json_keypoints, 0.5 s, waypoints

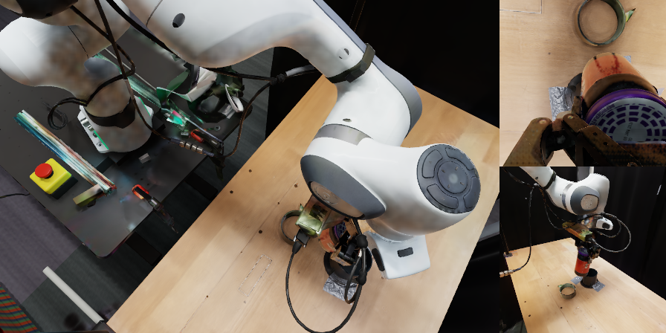R 619 109 174, -8 7 -99, -16 98 9, 72. Camera 591 -141 795, -30 34 -89, 75 67 0
{"arm": {"points": [628.5, 100.2, 293.7, 626.9, 64.1, 170.5, 612.1, 154.1, 178.3]}}

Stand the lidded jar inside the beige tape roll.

{"arm": {"points": [558.7, 75.3, 244.5, 544.7, 68.8, 122.7, 537.0, 119.5, 132.1]}}
